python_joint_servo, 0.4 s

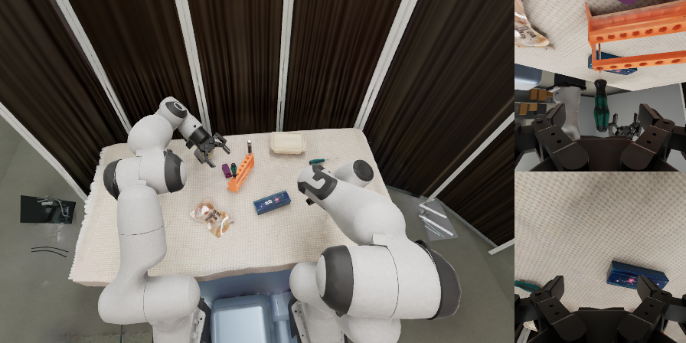R joints -9 -27 0 -169 35 155 63, 370 -291 180, 30 20 -93, -55 83 0, 85. L joints 1 48 0 -74 -42 74 -83, 572 83 182, -60 -65 -47, 73 -68 2, 85. Camera -172 -26 1158, 57 -3 -82, -7 -100 -1
right.servo_j([-0.163, -0.464, 0.008, -2.958, 0.606, 2.703, 1.094])
right.gripper.move(0.085)
left.servo_j([0.025, 0.838, -0.007, -1.286, -0.725, 1.298, -1.456])
left.gripper.move(0.085)

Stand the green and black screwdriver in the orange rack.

left.servo_j([0.006, 0.752, 0.046, -1.333, -0.631, 1.331, -1.439])
